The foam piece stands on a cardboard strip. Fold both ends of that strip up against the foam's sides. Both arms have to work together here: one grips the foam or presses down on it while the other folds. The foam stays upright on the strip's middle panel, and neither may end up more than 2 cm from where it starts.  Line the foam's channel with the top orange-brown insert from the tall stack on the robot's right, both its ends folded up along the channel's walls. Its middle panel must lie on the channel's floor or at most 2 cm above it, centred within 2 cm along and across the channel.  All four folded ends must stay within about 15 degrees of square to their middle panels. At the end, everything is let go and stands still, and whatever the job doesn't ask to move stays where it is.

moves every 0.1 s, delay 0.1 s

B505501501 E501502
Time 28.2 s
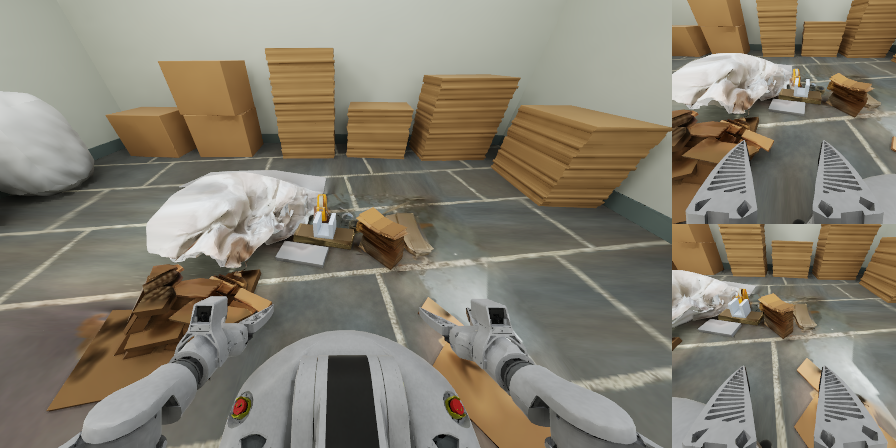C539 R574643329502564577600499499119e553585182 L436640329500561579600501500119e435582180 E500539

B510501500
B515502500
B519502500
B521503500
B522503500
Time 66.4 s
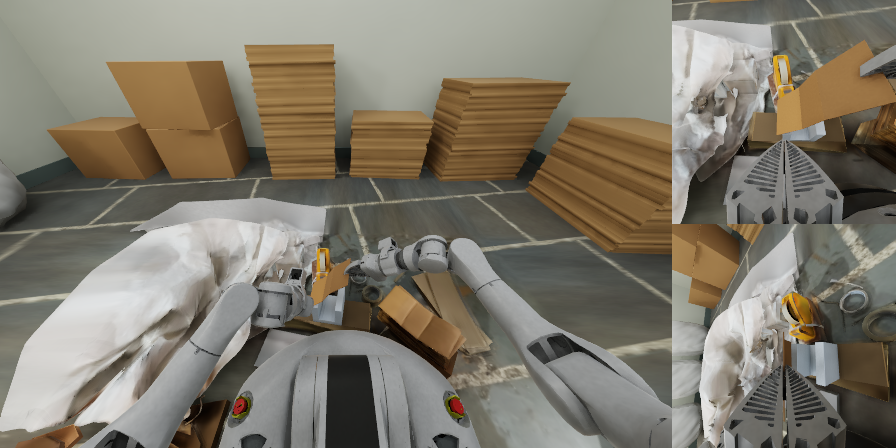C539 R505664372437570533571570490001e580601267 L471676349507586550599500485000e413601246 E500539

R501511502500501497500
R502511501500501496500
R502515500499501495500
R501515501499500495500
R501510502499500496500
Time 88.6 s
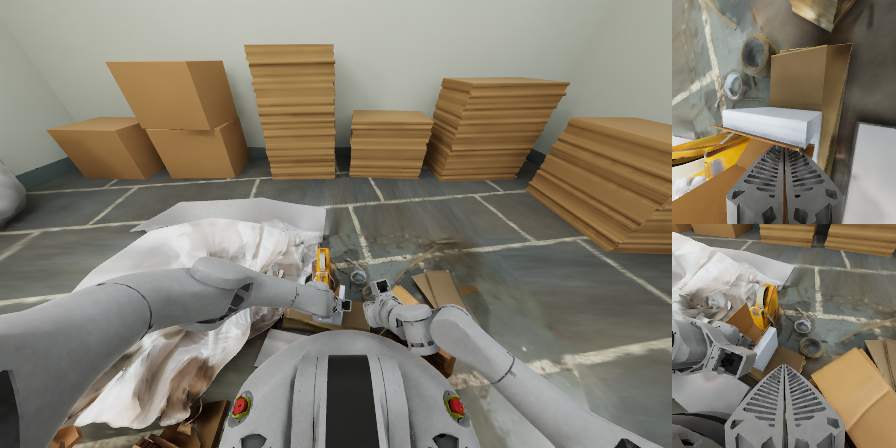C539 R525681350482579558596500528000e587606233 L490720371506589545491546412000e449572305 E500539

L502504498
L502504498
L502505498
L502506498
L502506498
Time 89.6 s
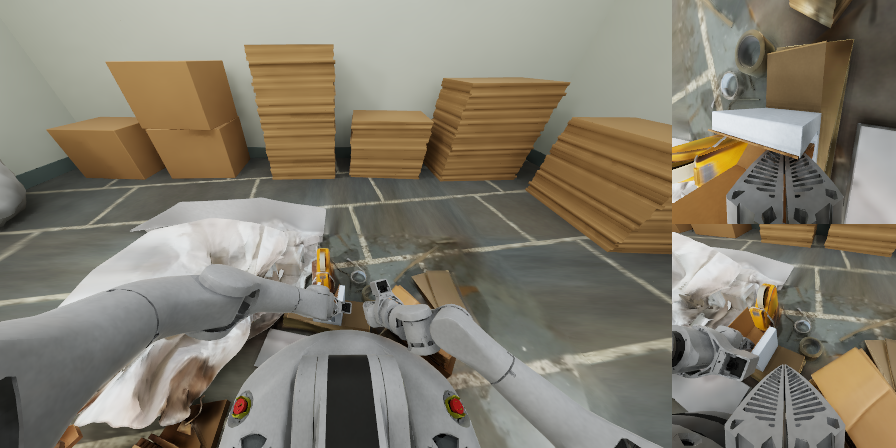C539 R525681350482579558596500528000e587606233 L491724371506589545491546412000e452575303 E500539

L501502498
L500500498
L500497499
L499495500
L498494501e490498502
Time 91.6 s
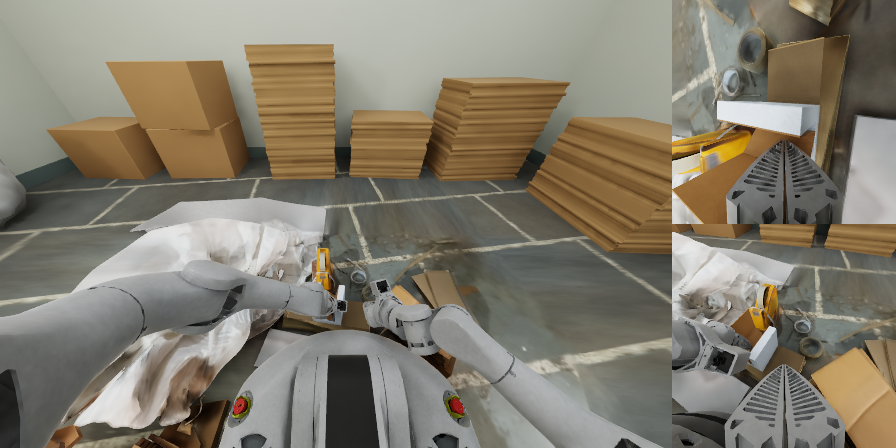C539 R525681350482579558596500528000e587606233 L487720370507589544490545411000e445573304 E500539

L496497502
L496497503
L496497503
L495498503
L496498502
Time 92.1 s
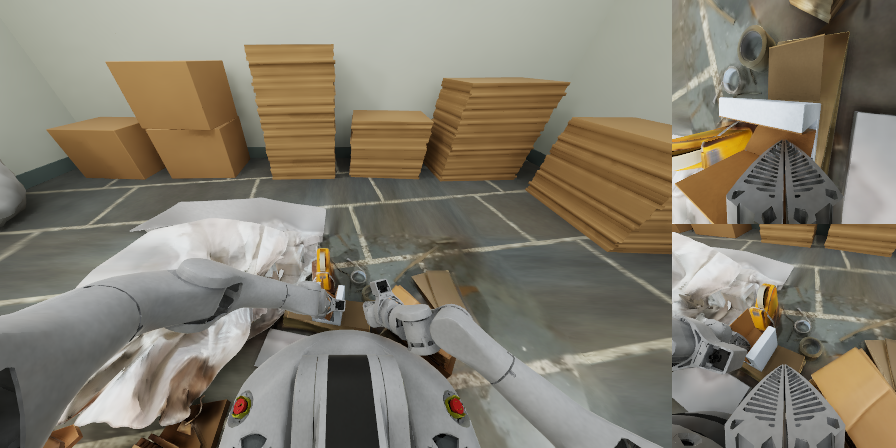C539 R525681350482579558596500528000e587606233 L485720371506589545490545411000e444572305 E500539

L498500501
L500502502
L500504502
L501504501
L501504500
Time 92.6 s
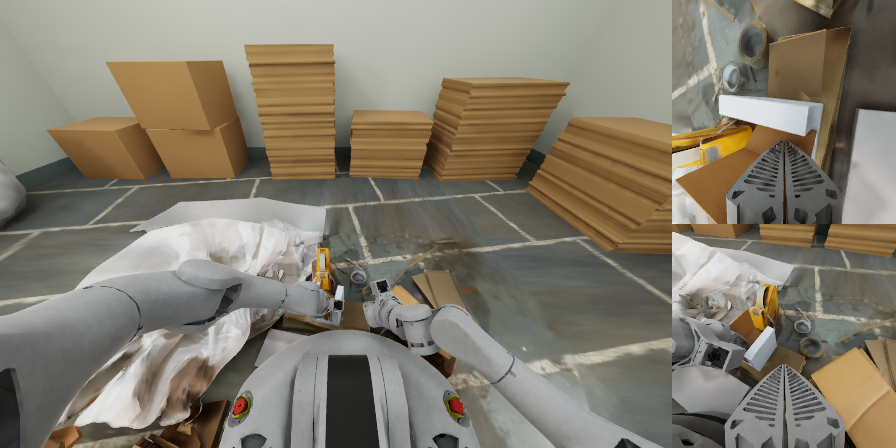C539 R525681350482579558596500528000e587605233 L484721371506589545491545411000e444573304 E500539

L501504500
L500500500
L500500500
hold
hold
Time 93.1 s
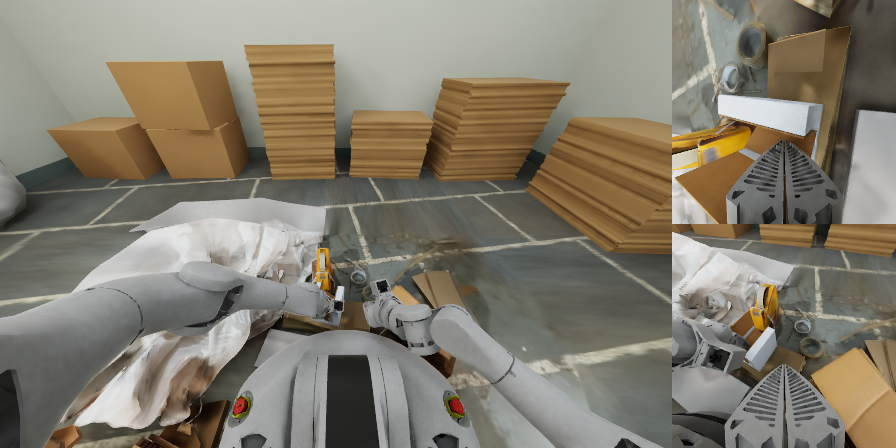C539 R525681350482579558596500528000e587606234 L484721371506589545491545411000e444574304 E500539

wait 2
L502500500
L503501500
L504501500
L505501500
L505501500500501500500
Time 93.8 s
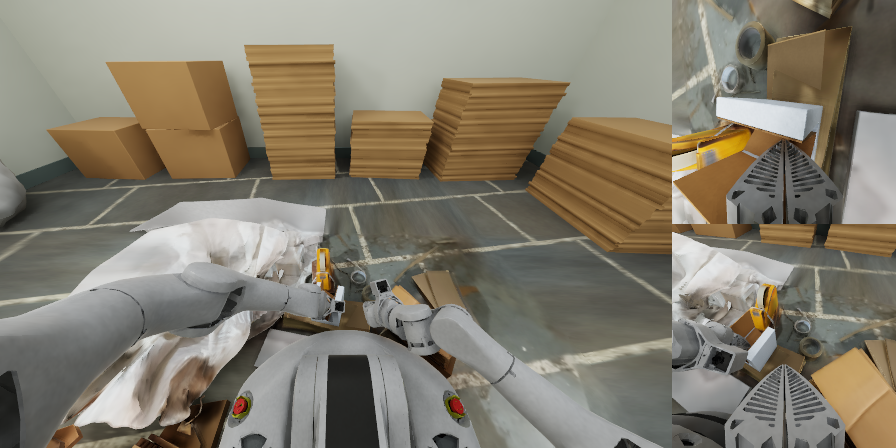C539 R525681350482579558596500528000e587606234 L485722371506589545490545411000e446574304 E500539

L505501500
L506501500
L506501499
L507502498
L507502499
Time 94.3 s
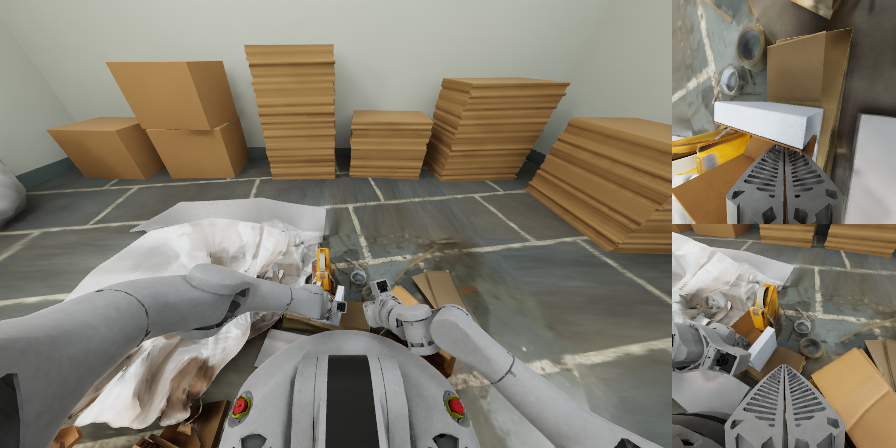C539 R525681350482579558596500528000e587606234 L486723371506589546489546412000e448575303 E500539

L507502498
L506501499
L507502499
L507502499
L508502498
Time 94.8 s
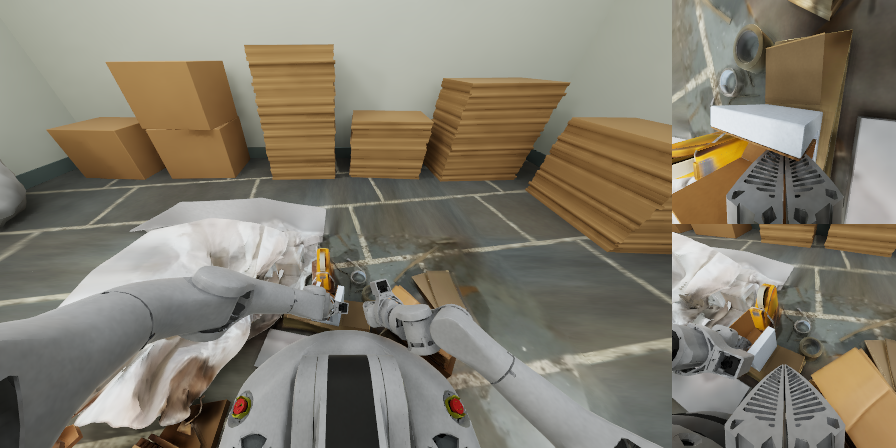C539 R525681350482579558596500528000e587606234 L488724371506589546489546412000e450576302 E500539

L507502499
L507503499
L506502499
L507502498
L507502499
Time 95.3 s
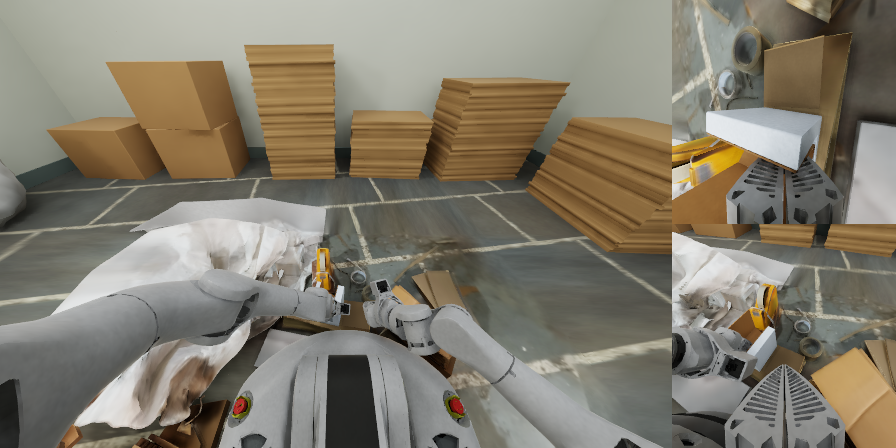C539 R525681350482579558596500528000e587606234 L490725371506589546489546412000e452577301 E500539

L507502499
L507502499
L507503498
L508504498
L509504498
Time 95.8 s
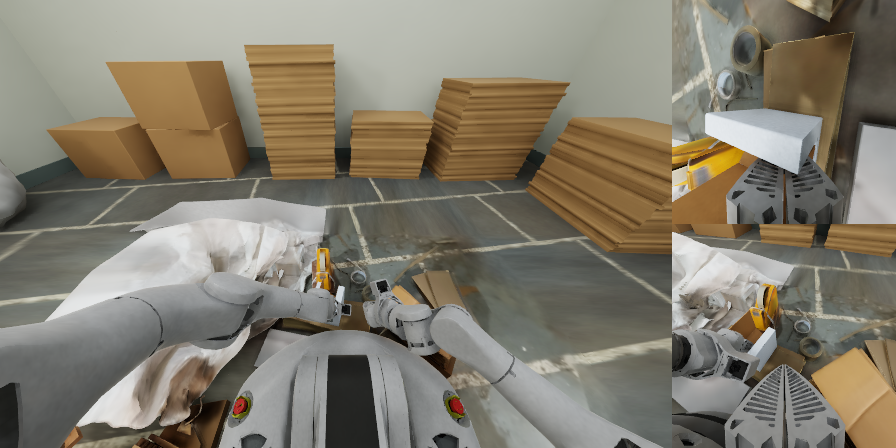C539 R525681350482579558596500528000e587606234 L490726371505589546489546412000e455578301 E500539

L500500500500500500500
L500500500
L501499500
hold
hold
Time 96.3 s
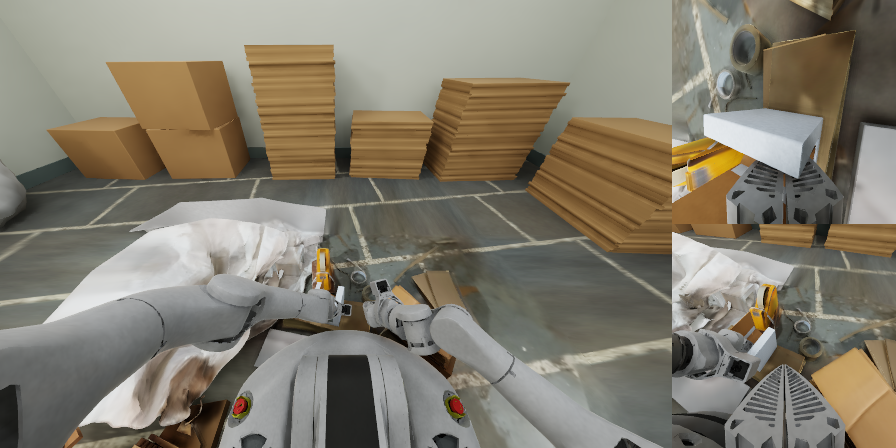C539 R525681350482579558596500528000e587606234 L490726371505589546489546412000e455578300 E500539

L501498499
L501496499
L501495499499501499500
L501496501
L501497501
L504498498
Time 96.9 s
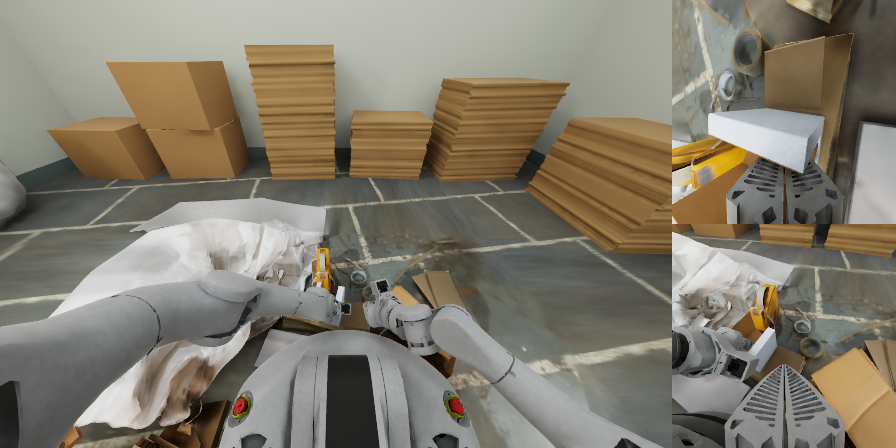C539 R525681350482579558596500528000e587606234 L491725371506589546488546412000e453577301 E500539

L503499497
L503499498
L504500499
L504500499
L504500499
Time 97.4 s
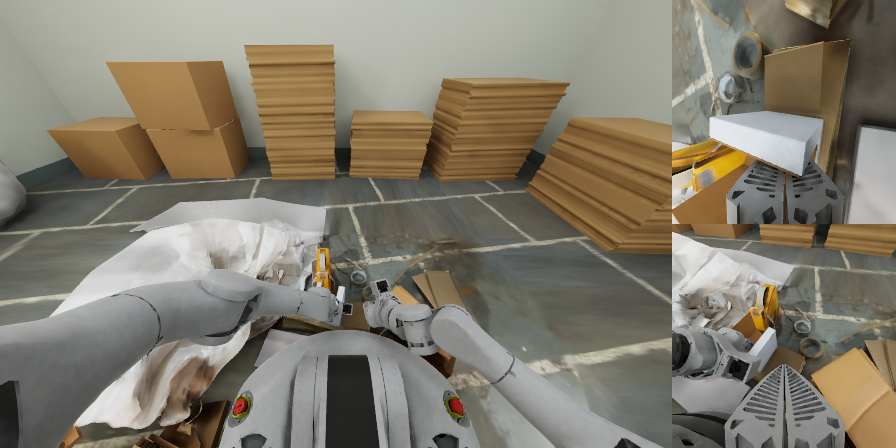C539 R525681350482579558596500528000e587606234 L492724371506589546488546412000e454577301 E500539

L504501498
L505502498
L505503498
L504502498
L504502498
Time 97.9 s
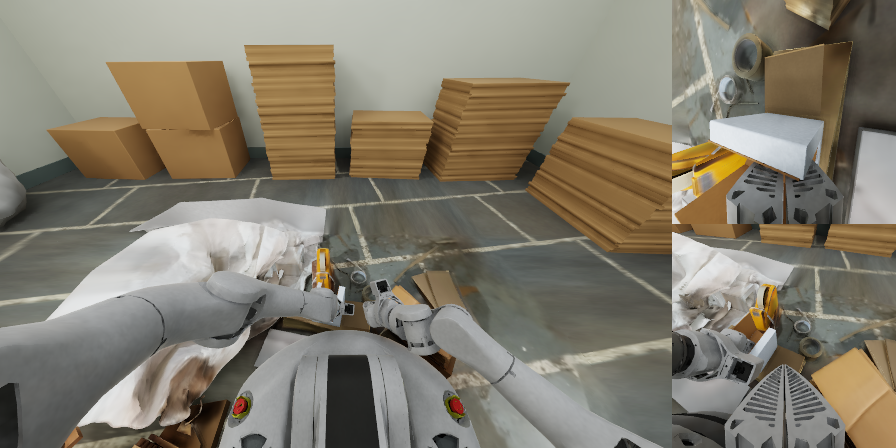C539 R525681350482579558596500528000e587606234 L493725371506589546488546412000e456577301 E500539

L504502498
L503502498
L503503499
L502504499
L503505499
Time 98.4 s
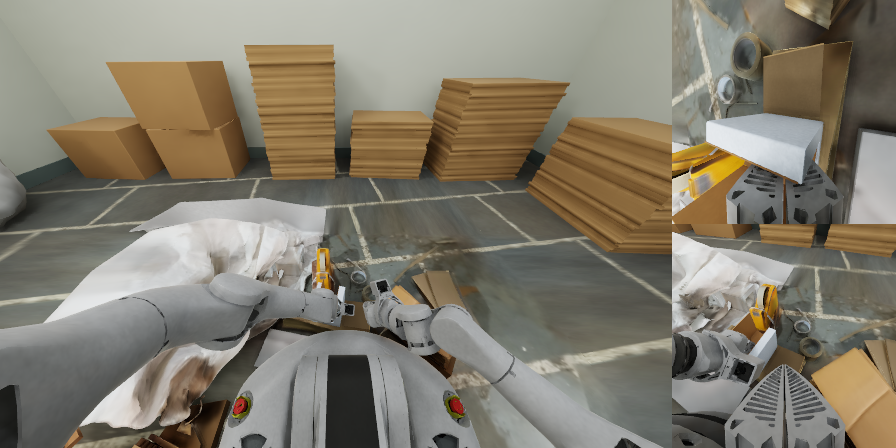C539 R525681350482579558596500528000e587606234 L493726371506589546489546412000e457578300 E500539

L503505498
L503505498
L503505498
L503503498
L503502498
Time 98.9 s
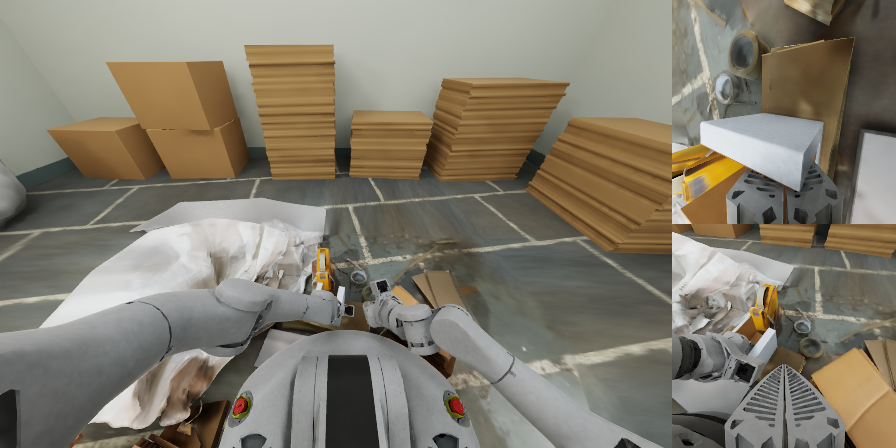C539 R525681350482579558596500528000e587606234 L493728371506589546489546412000e459579299 E500539

L503501498
L503501498
L503501498
L503501498
L503500498
L502500498
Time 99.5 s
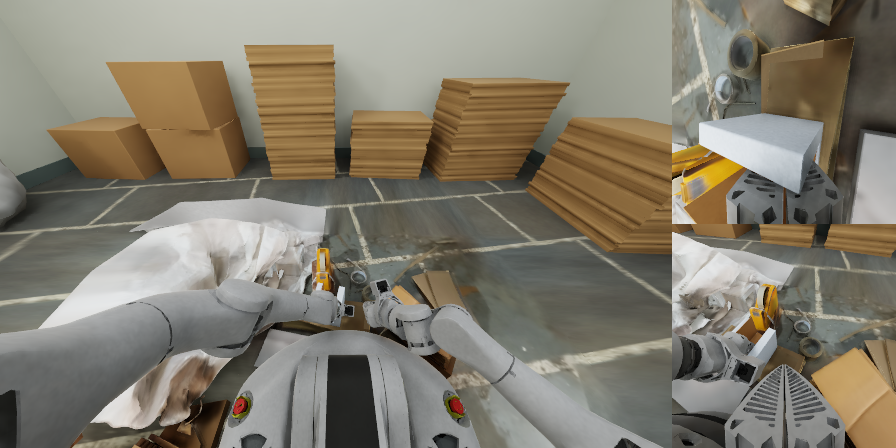C539 R525681350482579558596500528000e587606234 L493728371506589545489546412000e460579298 E500539

L502500499
hold
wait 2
L499501500
L499502500
L499502500
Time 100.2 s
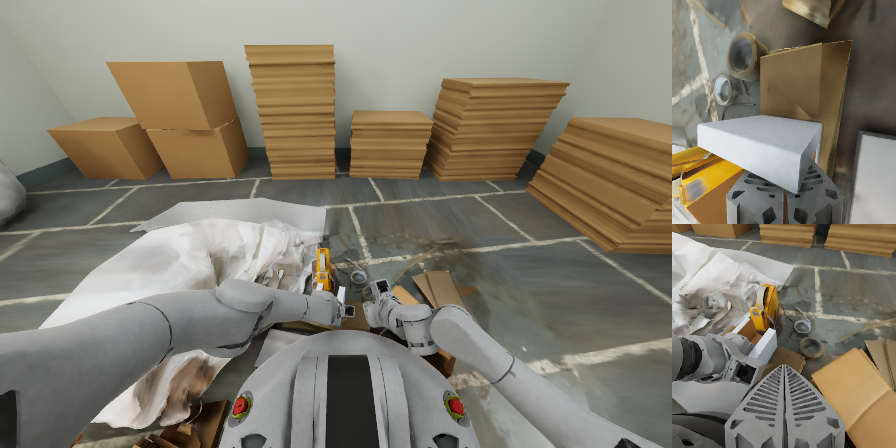C539 R525681350482579558596500528000e587606234 L494728370506589545489546412000e460579298 E500539

L500502500
L500503500
L500503500
L500500500
L500500500
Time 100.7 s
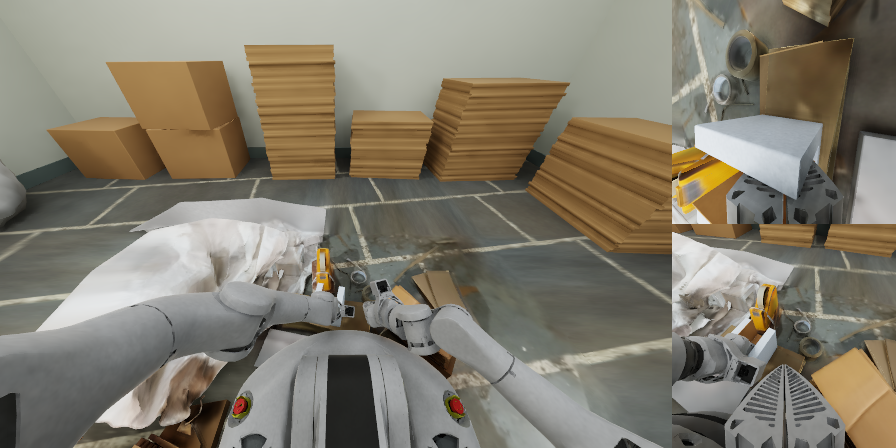C539 R525681350482579558596500528000e587606234 L494729370506589545489546412000e461580298 E500539

hold
hold
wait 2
L498495500
L496489500
L494485502
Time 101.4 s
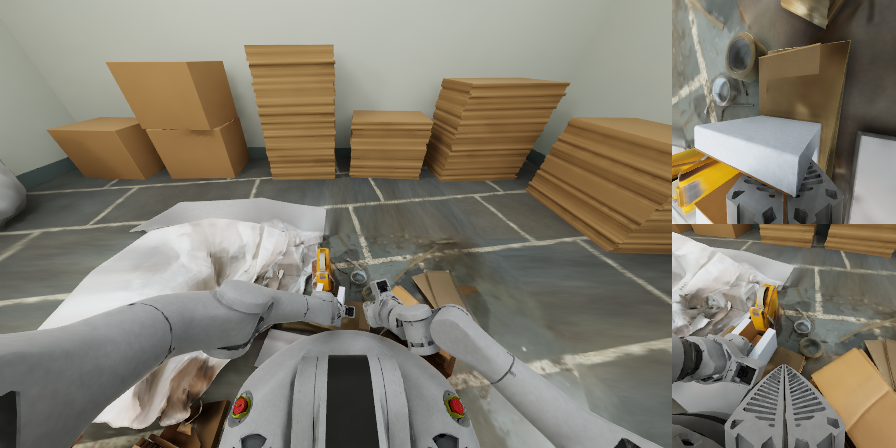C539 R525681350482579558596500528000e587606234 L494728369507589544488545411000e458579299 E500539

L493484503
L494484502
L495484501
L494483501
L495489502
